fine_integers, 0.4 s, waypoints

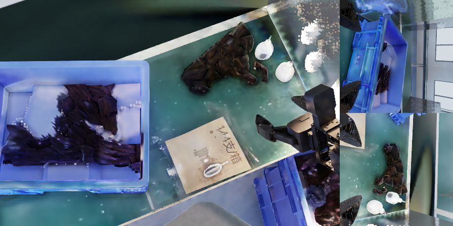R 360 -357 148, 73 7 -68, 9 -100 -1, 92. L 259 232 190, 95 -12 -29, -12 -99 3, 92. Camera 134 2 1101, 30 -12 -95, -38 -93 0
35954,-35729,14772,-28320,-1213,-12427,9240,25857,23211,19033,24482,-1204,18120,9240

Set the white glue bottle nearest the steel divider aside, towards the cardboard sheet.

48186,-37326,8866,-29745,1135,-10818,9240,25857,23211,19033,24482,-1204,18120,9240
